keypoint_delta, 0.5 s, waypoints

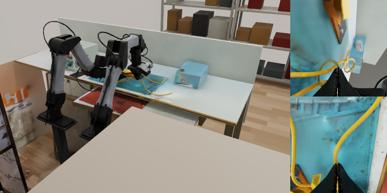R -48 620 1342, 4 100 7, -57 8 -81, 4. L -127 630 1391, 80 36 48, 30 -93 20, 2. Camera 724, 0 49 87, 100 0 0

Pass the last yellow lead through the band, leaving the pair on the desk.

R493506503498500502504500509 L500500500499505499502496501
